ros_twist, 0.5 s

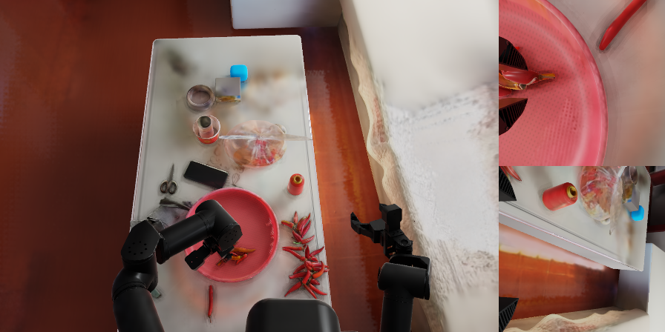R 480 -328 213, 79 23 -57, 27 -96 -1, 94. L 378 159 63, -3 3 -100, 78 62 -1, 31. Camera 68 58 1440, 43 -1 -90, -3 -100 -1

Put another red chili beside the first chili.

right_twist: {linear: {x: 0.000, y: 0.000, z: 0.000}, angular: {x: 0.00, y: 0.00, z: 0.00}}
right_gripper: {position: 0.094}
left_twist: {linear: {x: -0.001, y: -0.033, z: -0.008}, angular: {x: 0.05, y: 0.02, z: -0.06}}
left_gripper: {position: 0.025}
